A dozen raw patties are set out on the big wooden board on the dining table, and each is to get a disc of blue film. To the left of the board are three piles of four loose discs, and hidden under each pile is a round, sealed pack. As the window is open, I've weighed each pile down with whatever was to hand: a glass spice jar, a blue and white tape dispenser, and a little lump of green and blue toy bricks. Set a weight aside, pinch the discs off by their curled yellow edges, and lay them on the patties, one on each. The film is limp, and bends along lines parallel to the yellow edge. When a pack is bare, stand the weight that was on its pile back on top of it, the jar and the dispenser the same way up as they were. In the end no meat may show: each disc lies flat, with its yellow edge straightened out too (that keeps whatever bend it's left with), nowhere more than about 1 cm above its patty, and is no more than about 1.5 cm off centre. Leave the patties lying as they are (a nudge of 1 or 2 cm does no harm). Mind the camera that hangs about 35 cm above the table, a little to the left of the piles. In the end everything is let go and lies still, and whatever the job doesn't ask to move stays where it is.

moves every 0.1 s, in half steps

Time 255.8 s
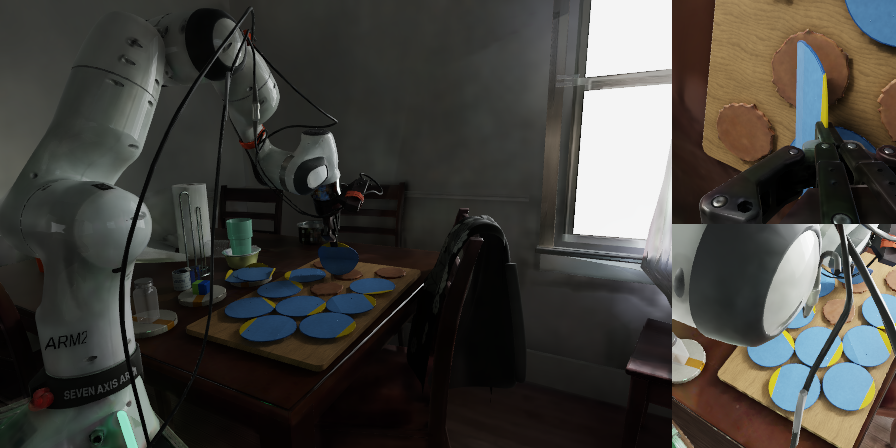C512 R495576537509592539477540411002e442459425

R460528375522500491498
R460528375520498491498
R462528379518498489498
R469530393516498489498
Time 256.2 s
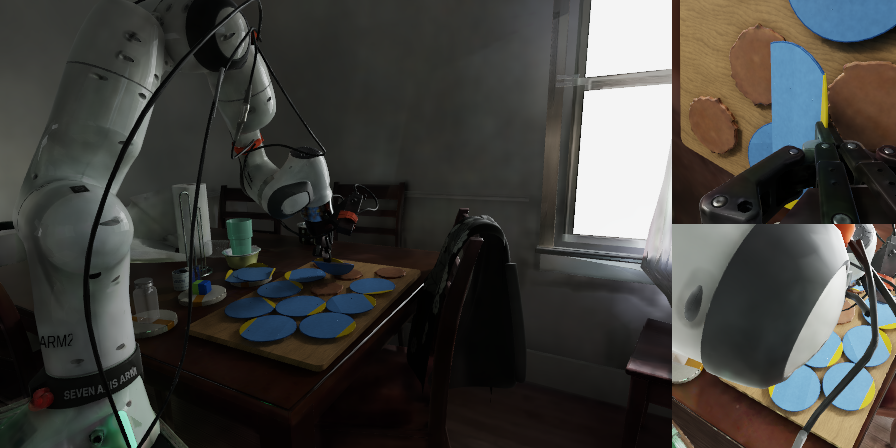C512 R491583522509587548477549416002e446456417

R475532405514500490498
R482530425510500490498
R486532444506500492498
R487524464504500494498
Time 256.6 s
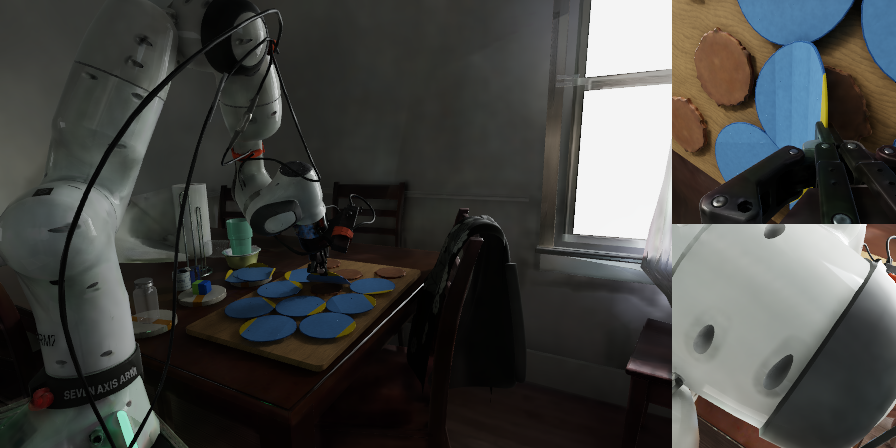C512 R489588511511585552478553418002e454456410

R487514478504500494498
R490502488504498494498
R492494492504498494498
R496490494504498494498
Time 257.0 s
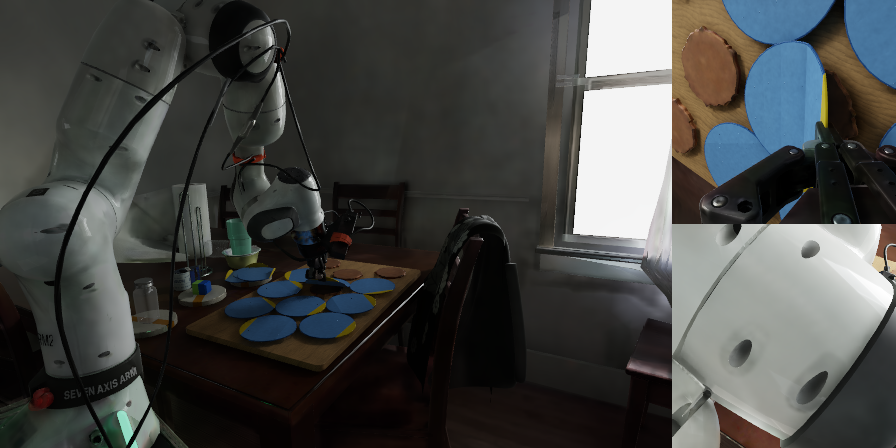C512 R488590510511585552478553418002e457458409

R496490496504498494498
R496490496502498494498
R496492496502498492498
R496492496502498494498
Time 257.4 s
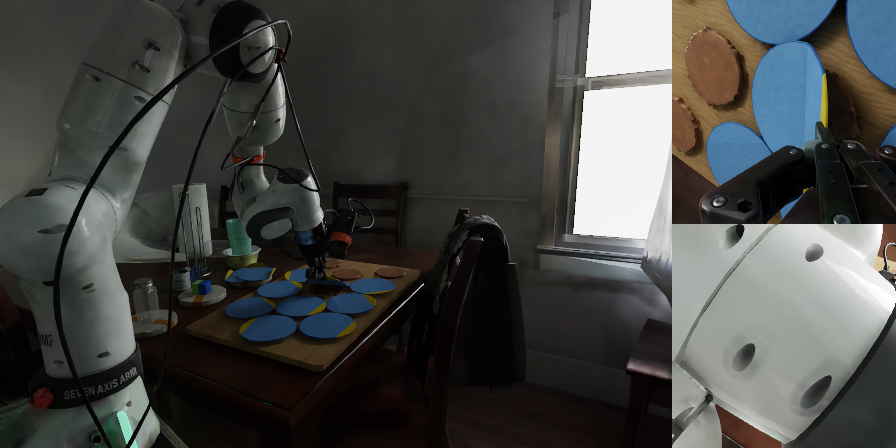C512 R488590510512584553479554419002e457458409

R496494496
R496496496
R500496498
R502496498
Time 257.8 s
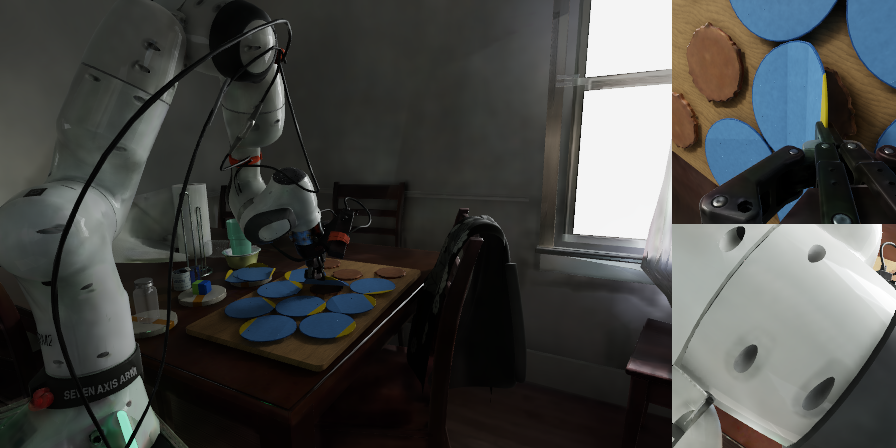C512 R487590509513584553481555419002e457458408

R502496500
hold
hold
hold
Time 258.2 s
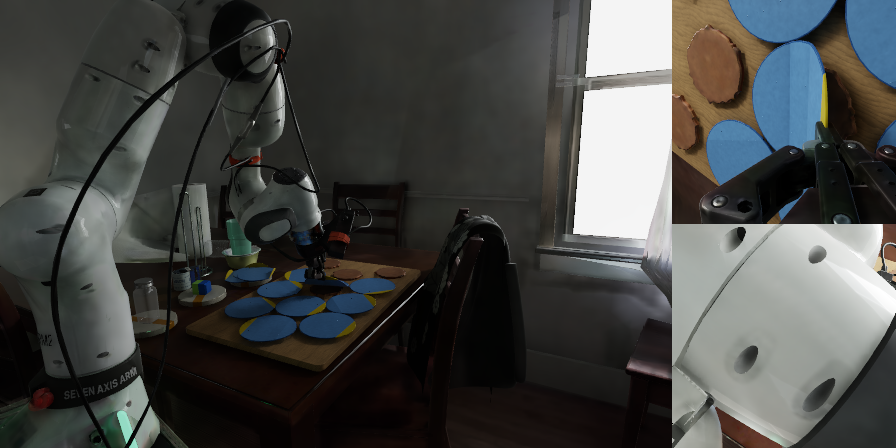C512 R488589509513584553480555419002e457458408

hold
hold
hold
hold
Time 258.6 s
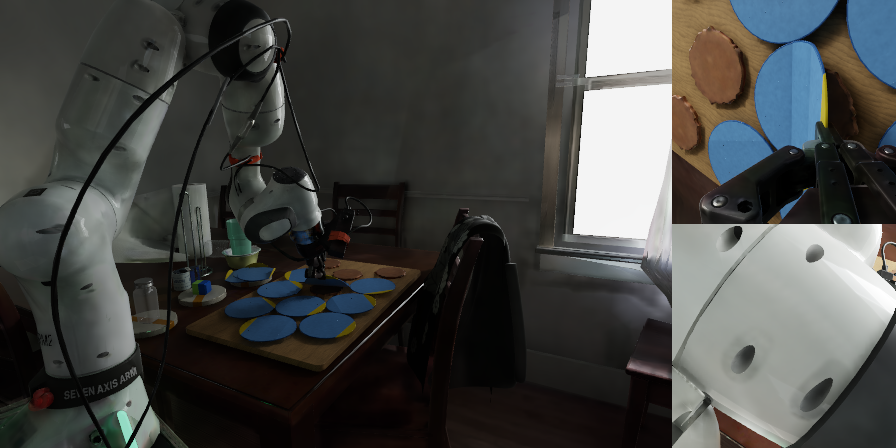C512 R488589509513583553480555419002e457458408

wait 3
R496510498
R496520496
R498518498500500500516
R500516500500500500516
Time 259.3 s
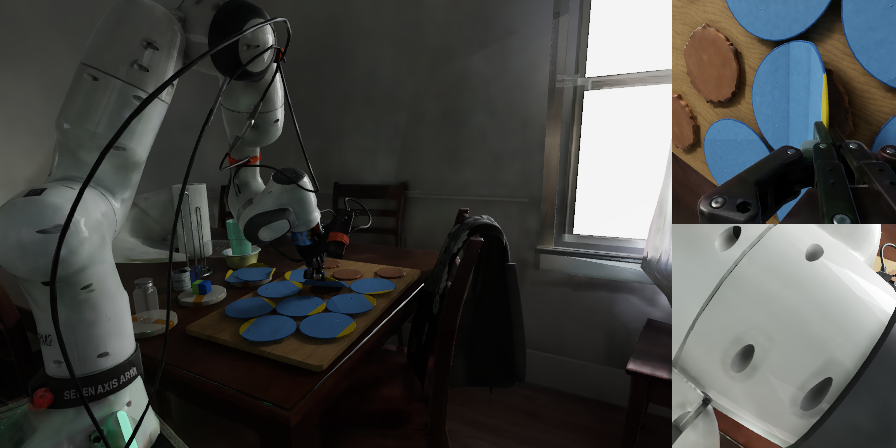C512 R487590509513584553480554419009e457458408

R502514502500500500513
R504512504
R504512504
R504512504
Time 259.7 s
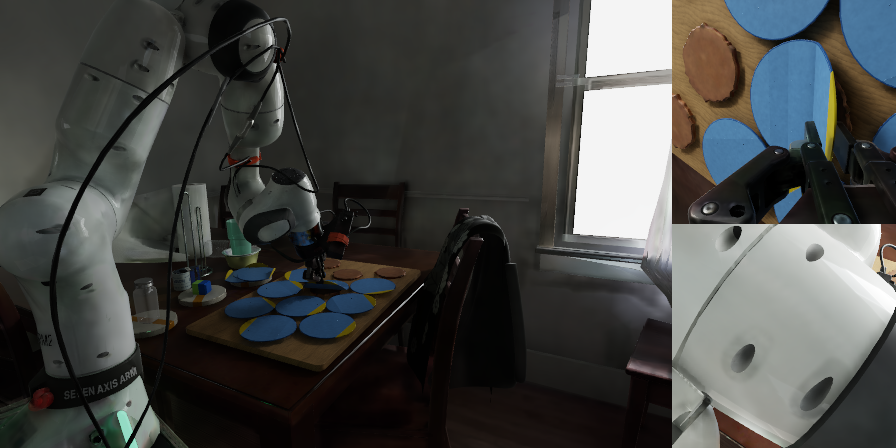C512 R487590508513584553480554418018e457458408

R504512504
R504510506
R504506508
R504500510
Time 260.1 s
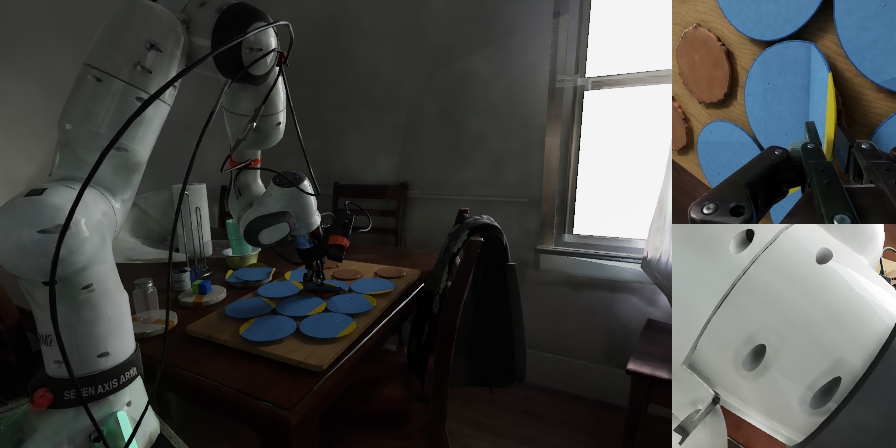C512 R487592508513584552480554418018e458459409

R504498508
R498474494500502500509
R491454480500504502509
R472448491492520512516
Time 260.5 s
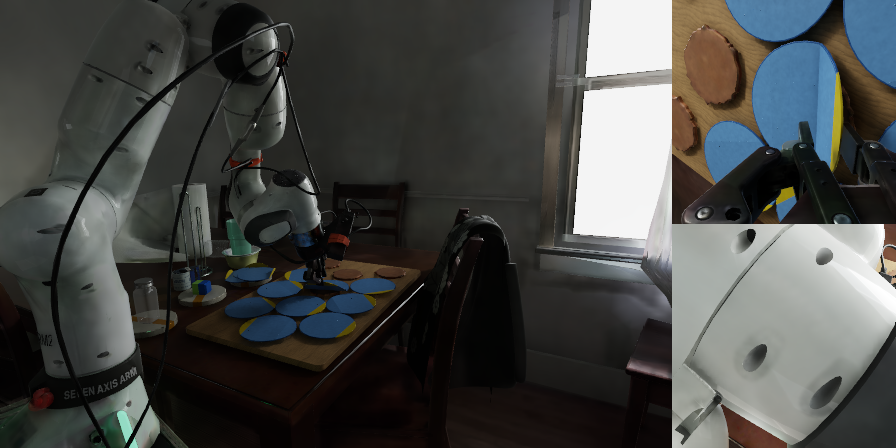C512 R487590510513584553478555419028e456458409

R462446497491524516509
R448456504485532523506
R441446520487534524500
R437454534487540528500
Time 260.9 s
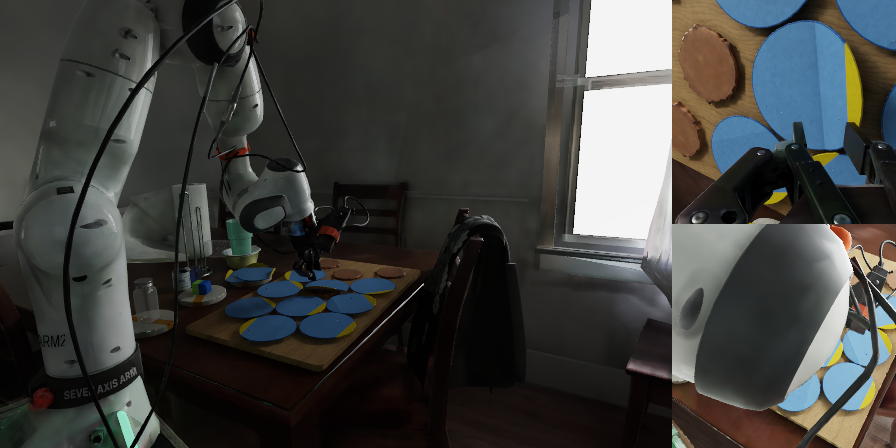C512 R482586512513588546463547420035e443453414

R439460540487544528500
R436474552485552532500
R449488540485544527500
R444498552481552529505
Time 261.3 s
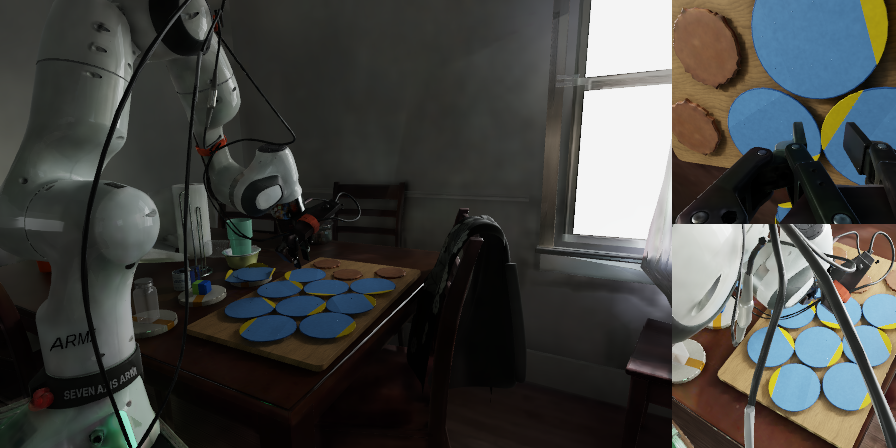C512 R473582521511591539440537429036e429451419

R459504537483542523505
R448508558477556529500
R436512576471570531500
R423514597467582533500
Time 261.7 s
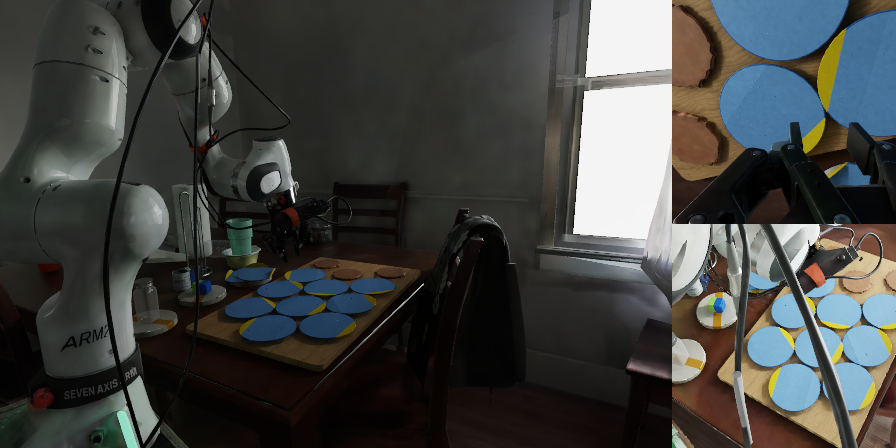C512 R464580530507596527418521447040e423454424

R416514613465588529500
R416518619463592525500
R428542610463586517500
R439566602462578513500
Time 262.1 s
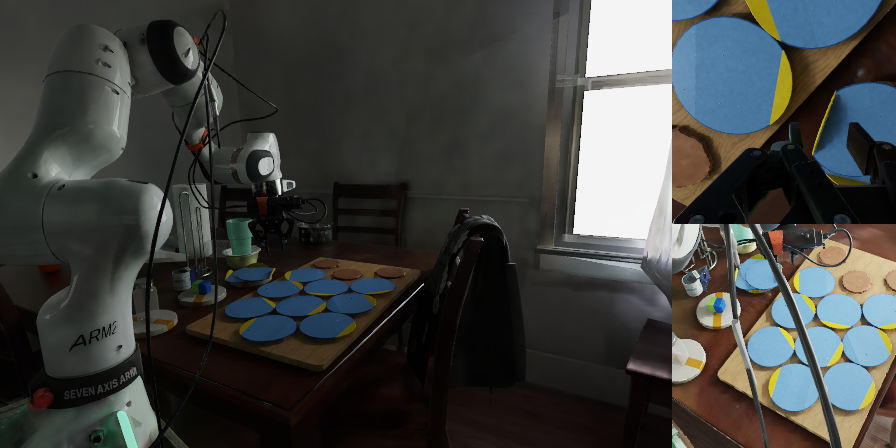C512 R449581546502599510401504486040e416464437

R464594569472554509500
R485612542482532507500
R499604518488516506500
R500584504492510508500
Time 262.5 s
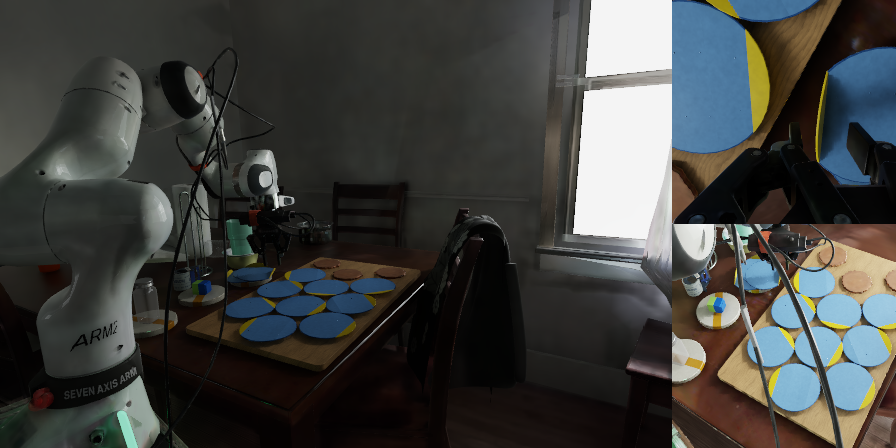C512 R446594553504600501400504502040e414477448

R498548502496506508500
R496522502498506510500
R494508500500506510500
R494504498500506510500
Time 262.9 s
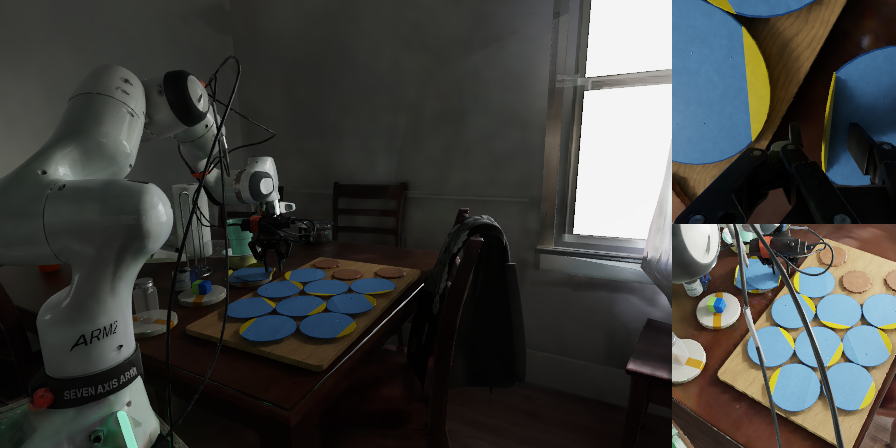C512 R447598554505600500400505502040e414481450

R494506496498506510500
R494508494498506510500
R494508492498504510500
R494508492498502508500
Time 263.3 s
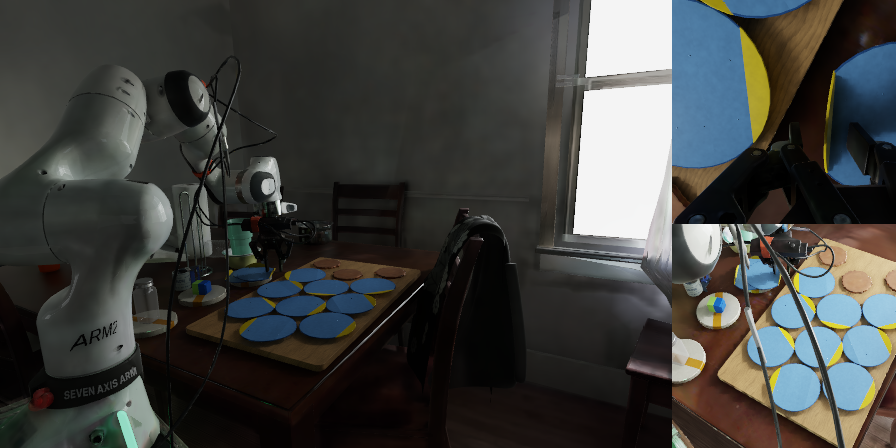C512 R447598554502600501400502505040e415481450

R492506494496498506500
R492502496
R494500498
hold
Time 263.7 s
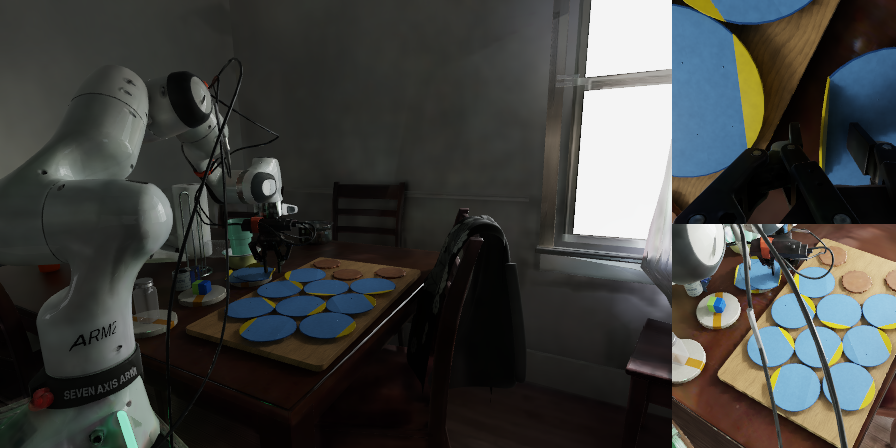C512 R446599553500600499400500505040e416481450

hold
hold
hold
hold
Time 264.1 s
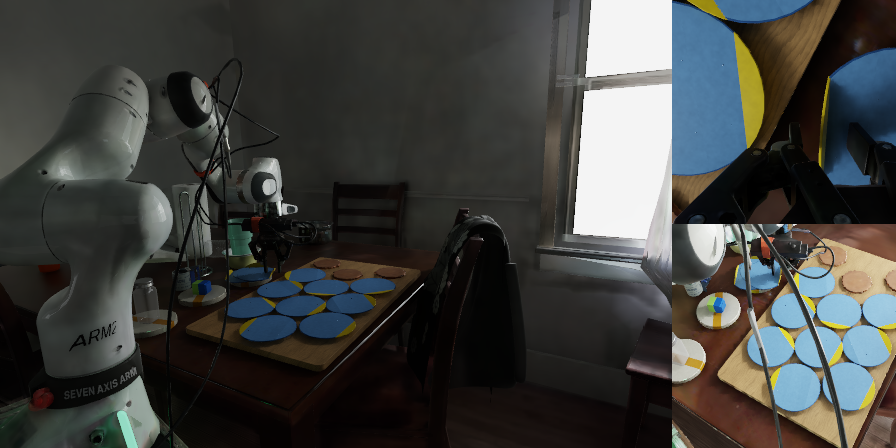C512 R446599553500600499400500504040e416481450

hold
hold
R500500500500502500460
R500500500500502500460
R500500500500502500464
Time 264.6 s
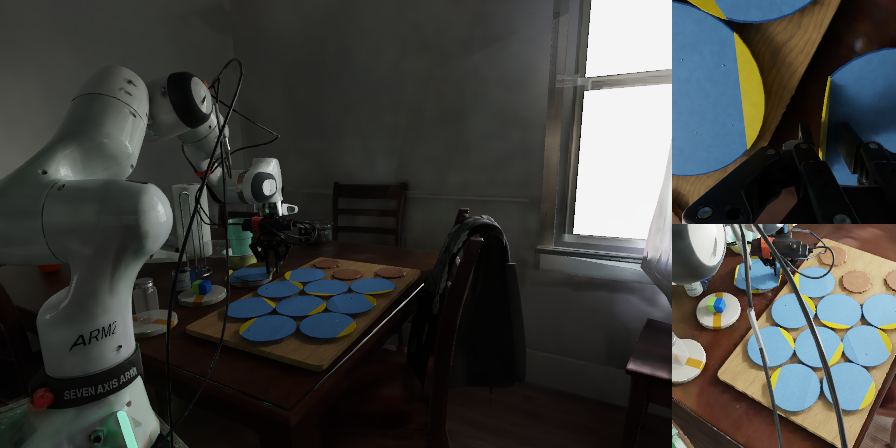C512 R446599553500600499400500504021e416481450

R500498500500500500474
R500498500500500500484
R500500500500500500495
hold
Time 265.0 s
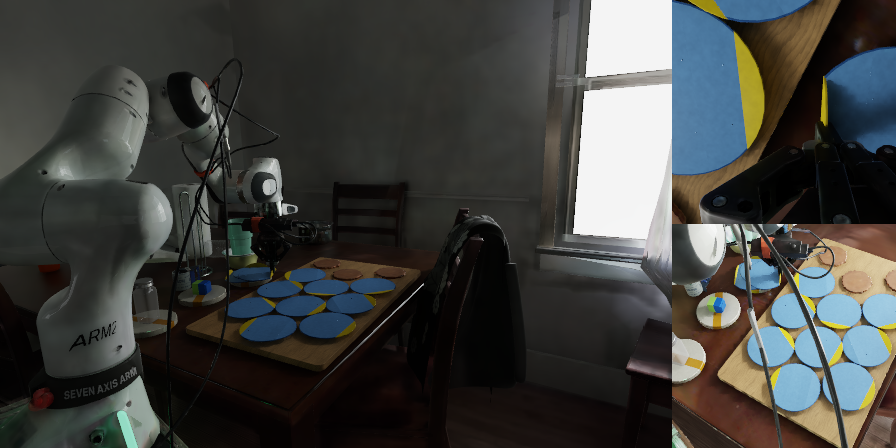C512 R446599553500600499400500504002e416481450

hold
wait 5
R502474500
R504448500
R506400500
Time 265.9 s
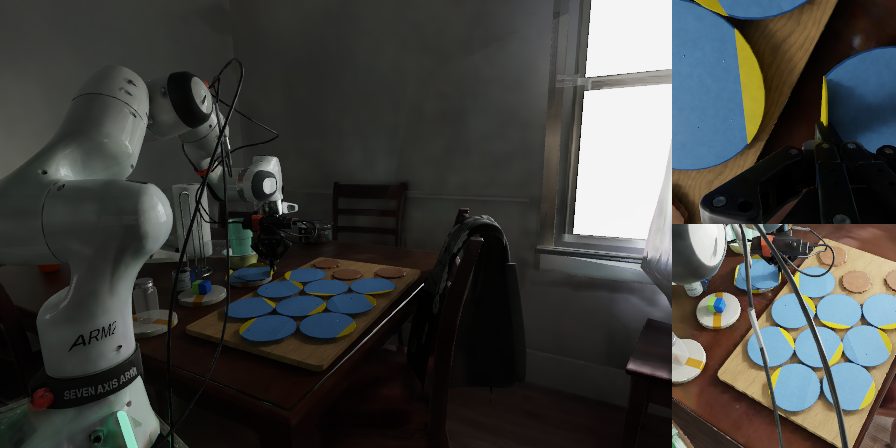C512 R446597554499600499400499504002e416480449

R510360496
R522330493502504500498
R534316491502508500498
R578360499506528514498
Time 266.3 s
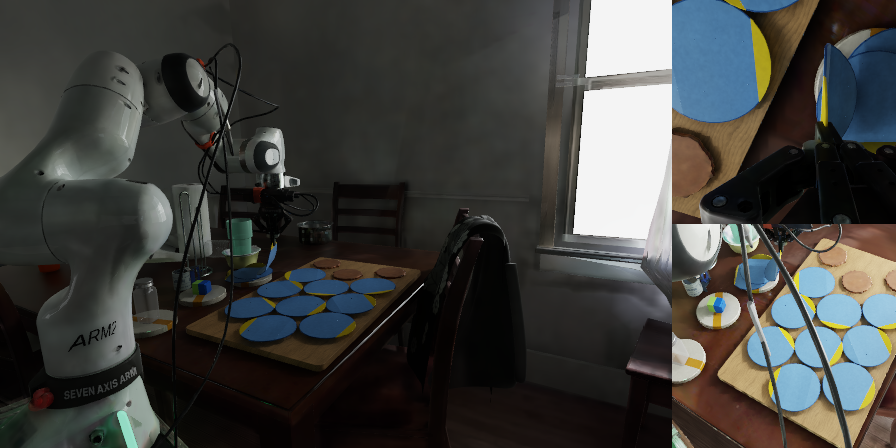C512 R448574556496600502400496506002e418474445

R616408510511546526498
R649464523511562540498
R665500535512570550498
R651524527507558542498
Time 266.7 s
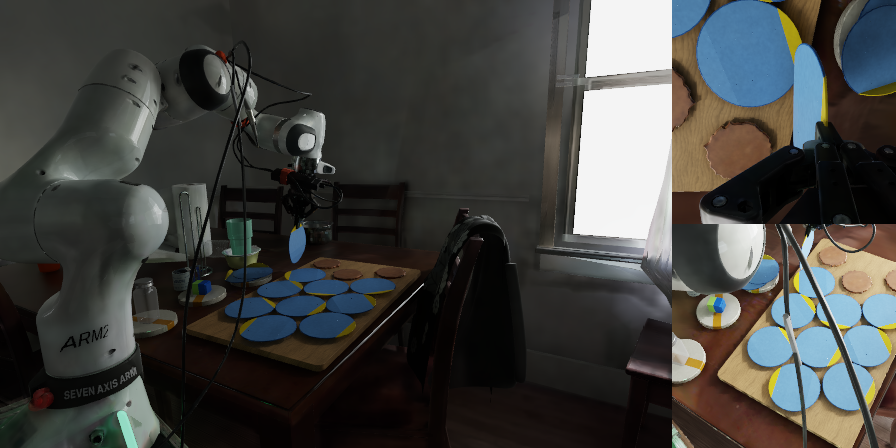C512 R470565557478597512409475533002e431475444

R631538520503544532498
R594544507503526520498
R564542502502514514498
R556538490504506514498
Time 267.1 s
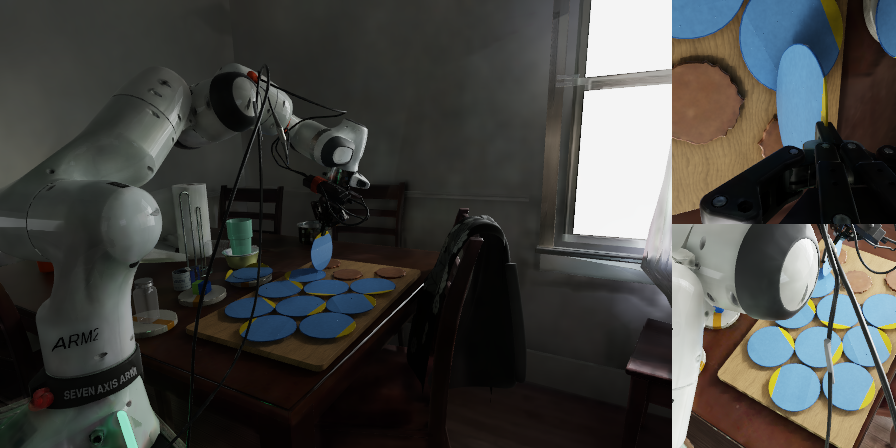C512 R487571556468593517418463545002e444484445

R561534478506502514498
R575538468511500516498
R587542459511500518498
R585546459511500518498
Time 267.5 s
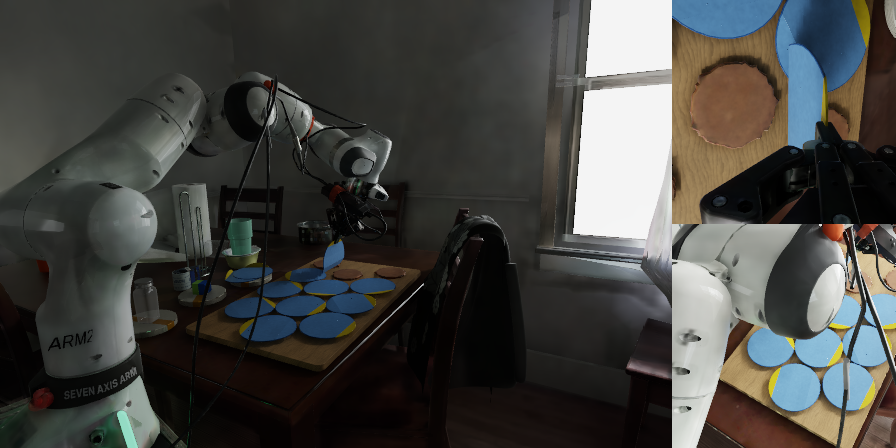C512 R497577550460589521422455544002e452488444

R581550463511500516498
R567552472508500514498
R555554480508498512498
R542550489504498508498
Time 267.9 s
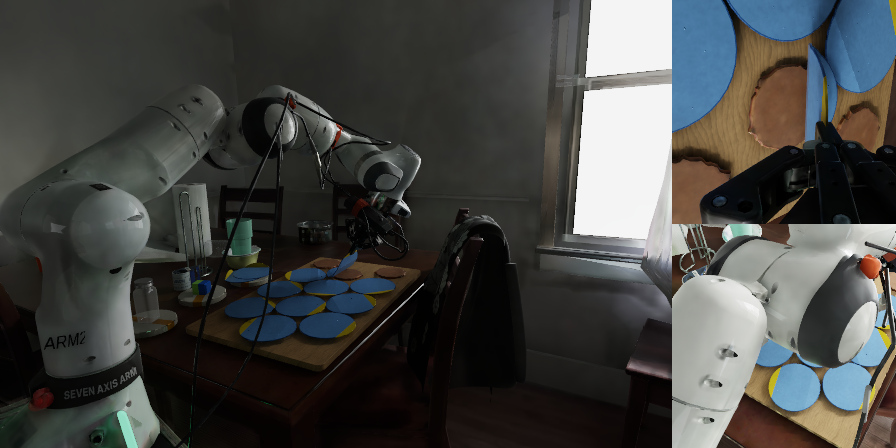C512 R508584543453585526426447542002e460495441

R532544493
R522534499
R514524504
R508514506
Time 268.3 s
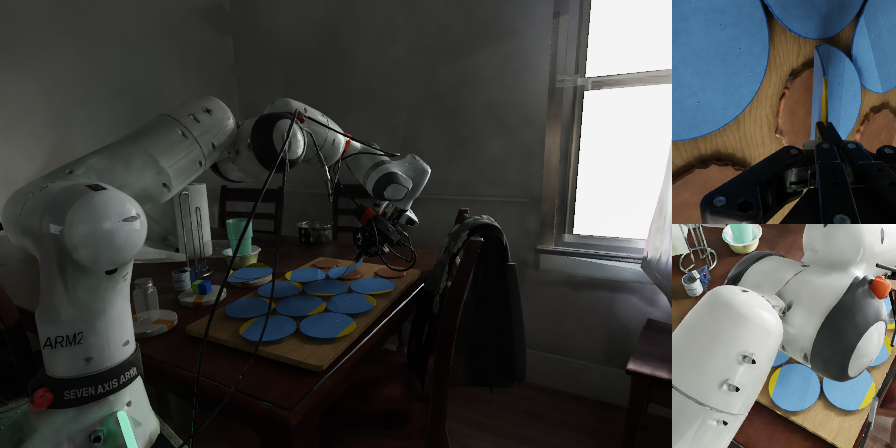C512 R512588542452584526427445541002e464501441

R504508506
R504504504
R502504502
R502504500
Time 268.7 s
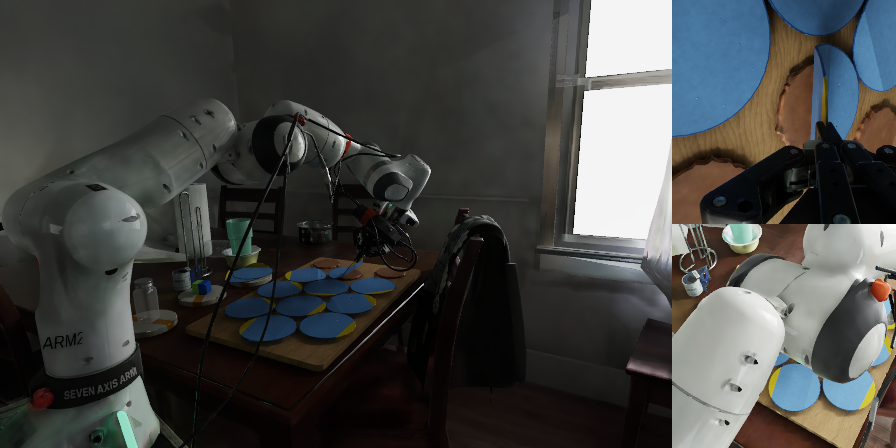C512 R512588543452584526427445540002e464502441

R502506500
R502506500
R502504500
hold
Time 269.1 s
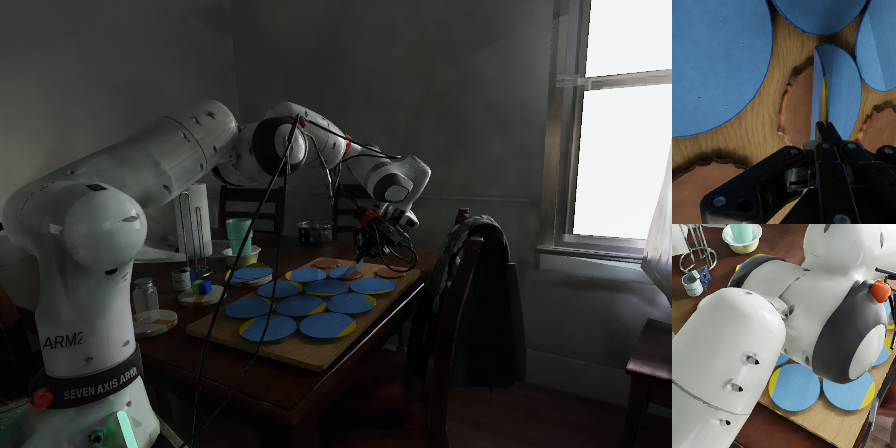C512 R512589543452584526427445540002e464503441

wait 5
R502508498
R502518496
R502518496500500500516
R502514498500500498516
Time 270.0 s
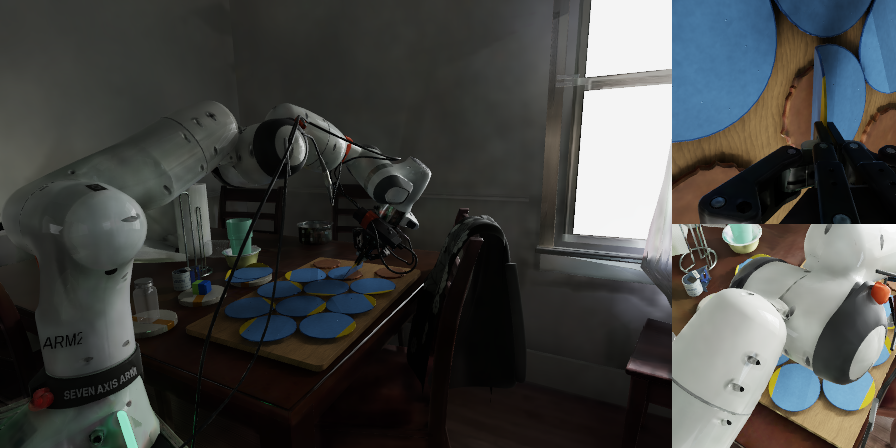C512 R512591542452584526427445541009e464504441

R502508500500500498513
R502504502
R504502502
R504502502
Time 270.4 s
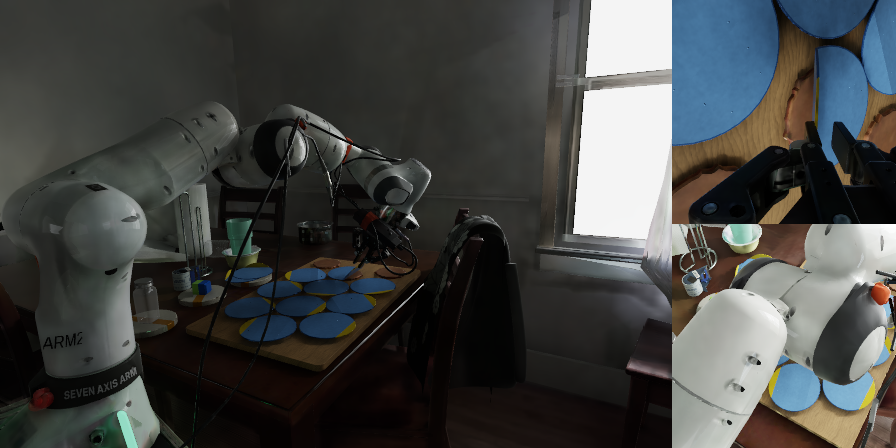C512 R512591542452584525427445541018e464504441

R504502502
R504502502
R504502502
R502502502
hold
R510478496502498496510
R518454489504494496510
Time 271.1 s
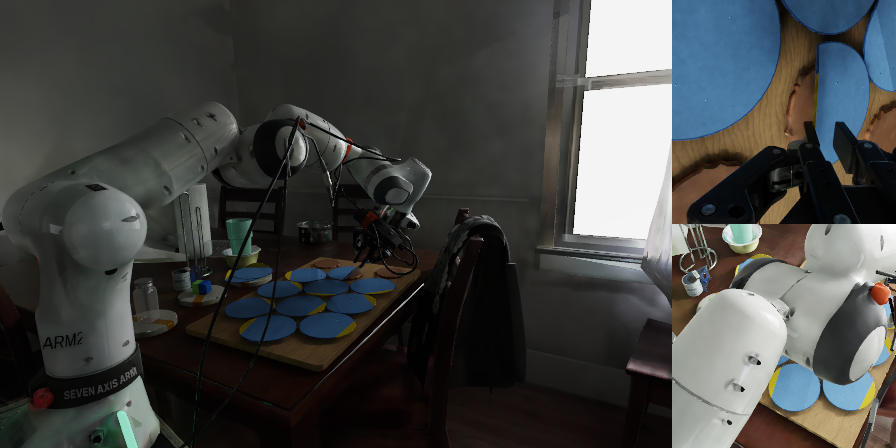C512 R513590543453584526426446540024e464503441

R482442499511470482515
R442436508517446471507
R393452521521426461508
R355472531521416455500
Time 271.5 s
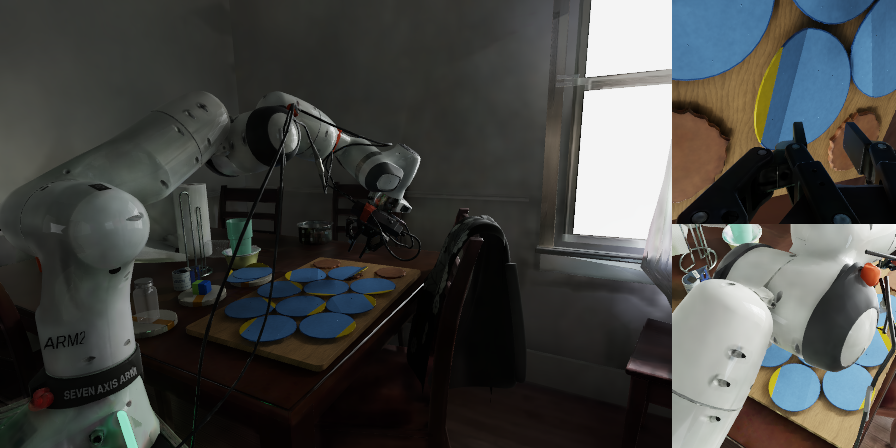C512 R508583547459588524412455515037e459497442

R335488531519410455500
R331498523517408455500
R336500517515406460500
R344498513515404462500
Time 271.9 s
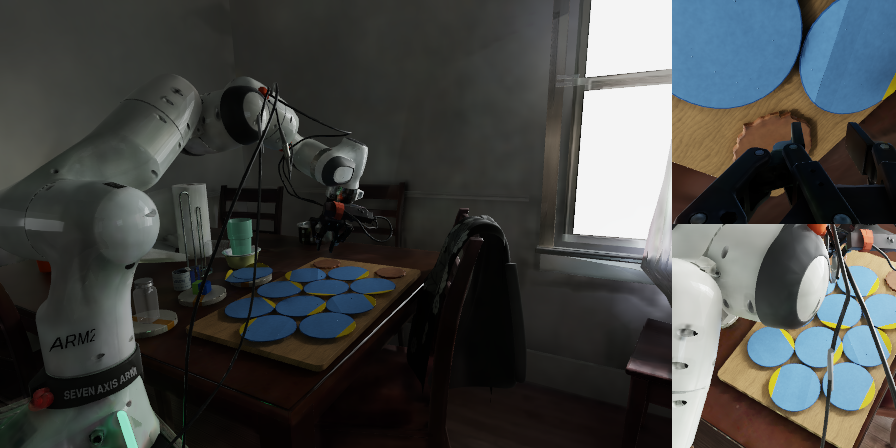C512 R484583557471594517408477469038e444487447

R350496513511402464500
R352494517509402464500
R355494521505400466500
R355494525503400466500
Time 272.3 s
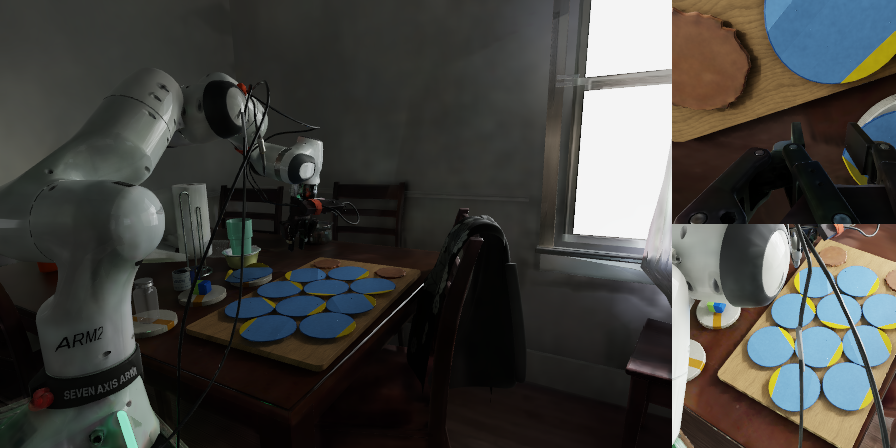C512 R461584563483598510432495427038e433484449

R357496529499398468500
R361494534497398470500
R371514538493404474500
R383538538491410476500
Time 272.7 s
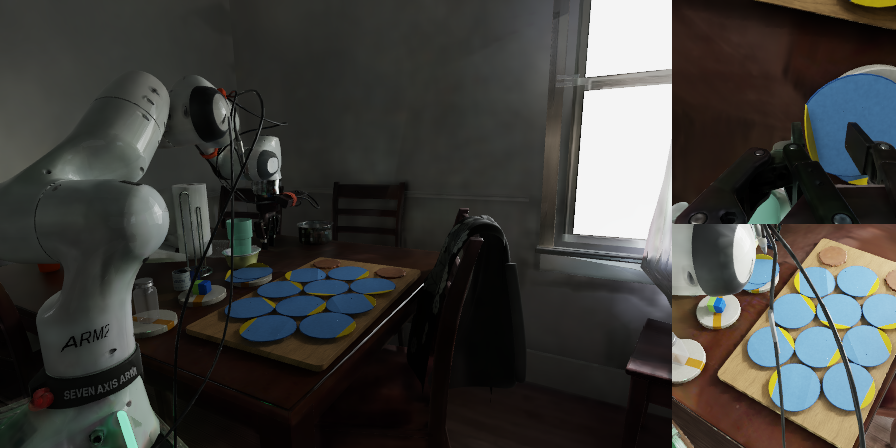C512 R438583569495600504475503403038e423486452

R429572524491438484500
R468596513492464490500
R500590504494482496500
R514574504496492498500
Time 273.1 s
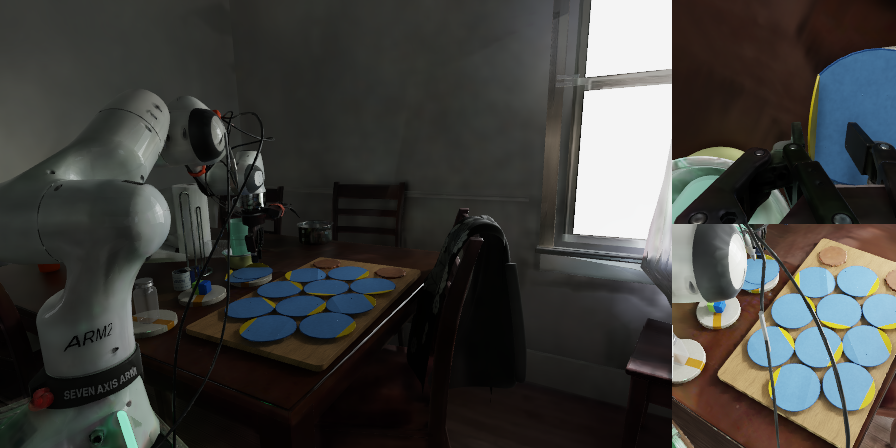C512 R430596571500600500494500400038e419495456

R512542506
R508516508
R504500508
R502494506
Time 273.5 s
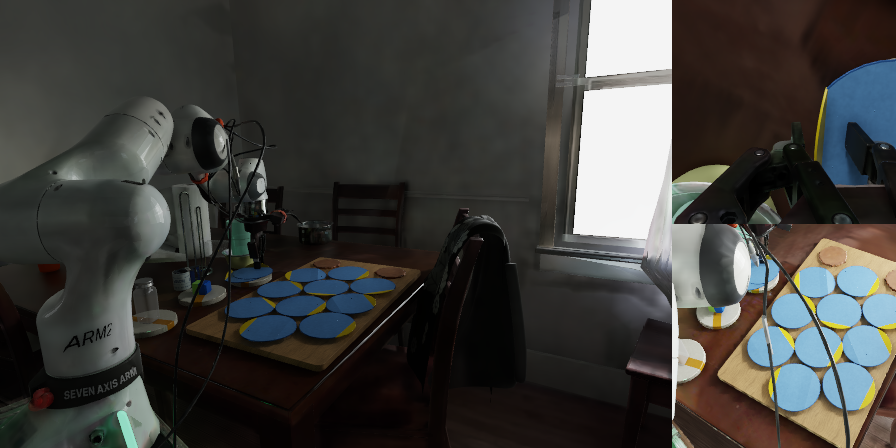C512 R431600571500600500495500400038e419499457

R502496502
hold
hold
hold
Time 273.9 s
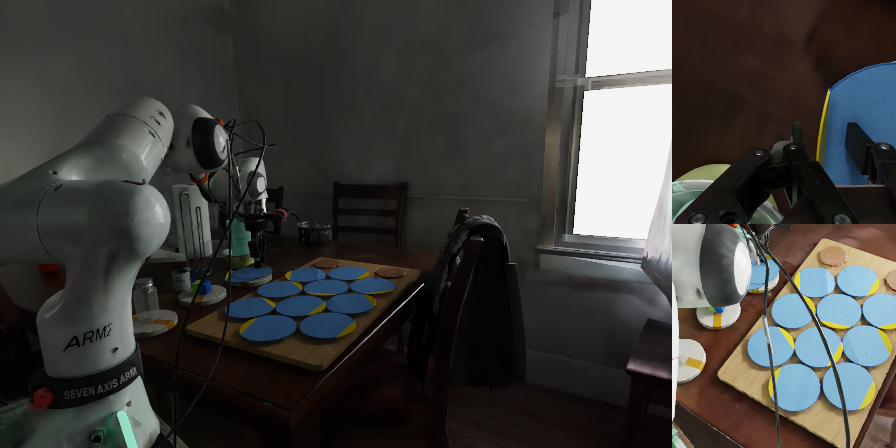C512 R432599572501600500496500400038e419499457

hold
hold
hold
hold
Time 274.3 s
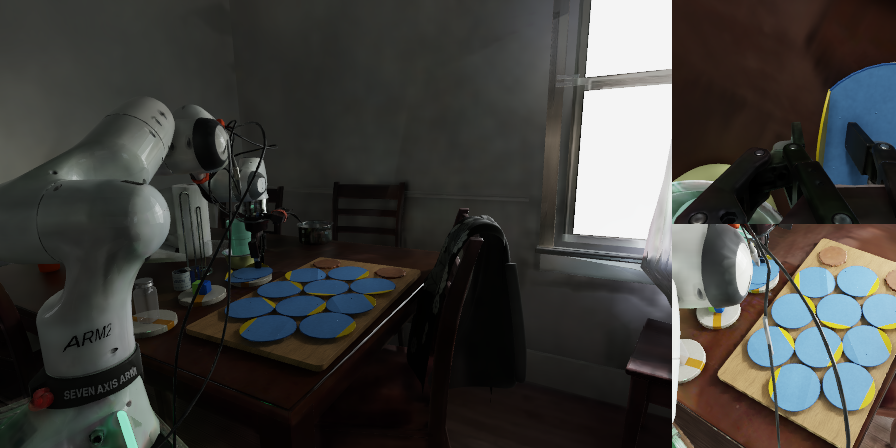C512 R432599572500600500496500400038e420499457

hold
R500500498500500500462
R500500498500500500462
R500500498500500500466
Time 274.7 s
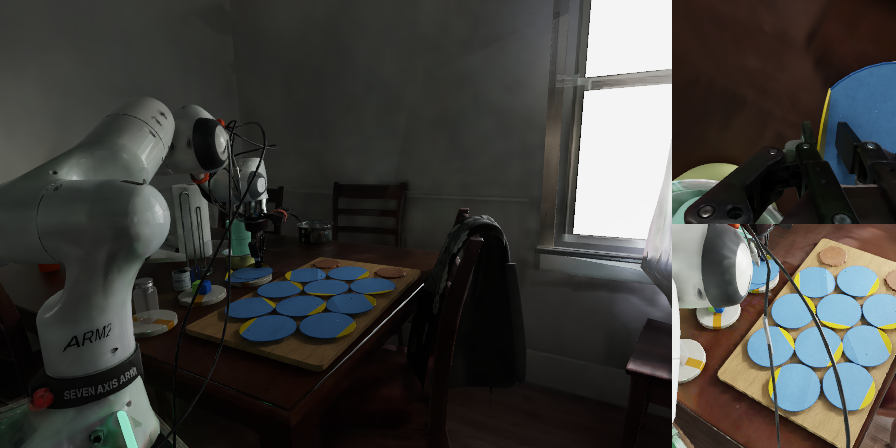C512 R432599572500600500496500400018e420499457

R500500498500500500477
R500500498500500500487
hold
hold
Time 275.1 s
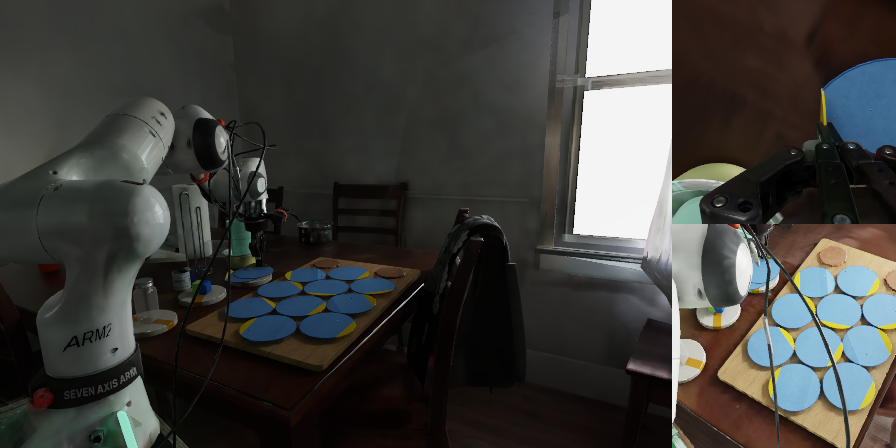C512 R432599572500600500496500400002e420499457

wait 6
R500474500
R500446502
R500396504
R500354506
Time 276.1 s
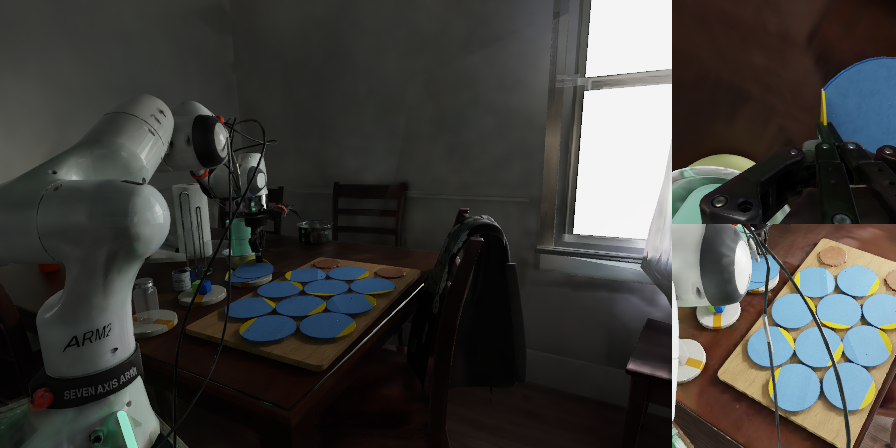C512 R432593573500600501496501400002e420496456

R514328506500512500498
R528320503502524498498
R562364494508554496498
R588410485512578496498
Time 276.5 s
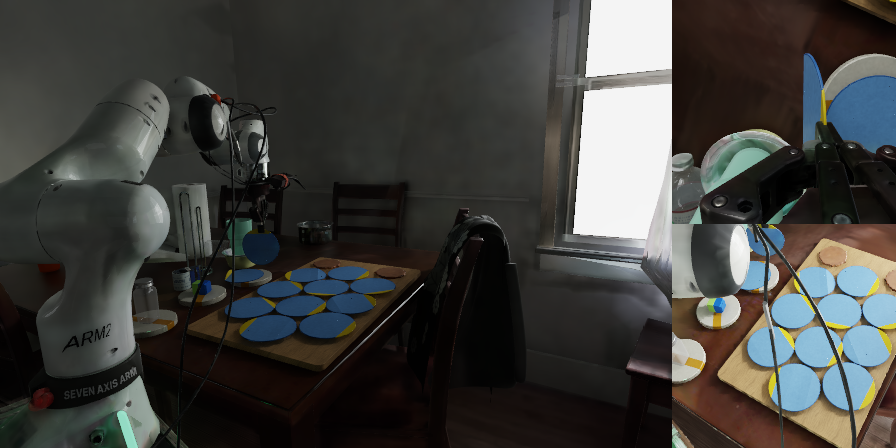C512 R437569574502600504483504402002e421488453

R603460475516594497498
R607490471520600499498
R603502467522604503498
R599502465526604507498
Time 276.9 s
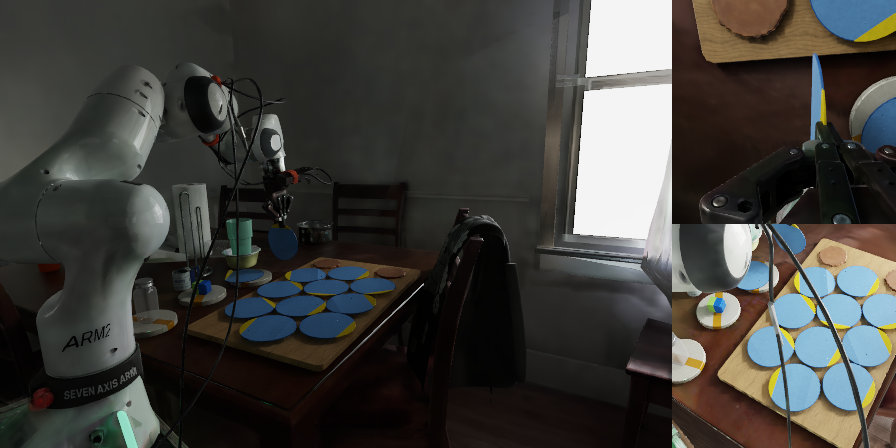C512 R455567572508599510441513421002e423481449

R595496465528606509498
R595490467530606511498
R595488469532604513498
R593486473532604515498
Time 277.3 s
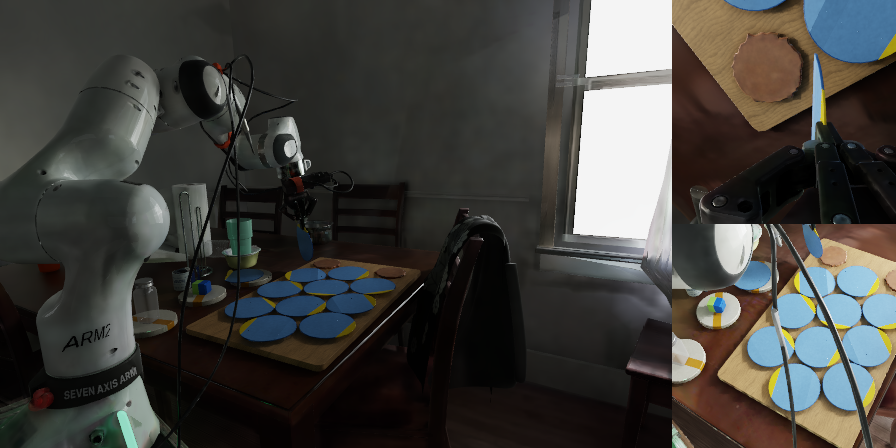C512 R472568568513597519410519462002e425476446

R593488477535604517498
R594488483537602519498
R596488491539602521498
R598488495539600523498
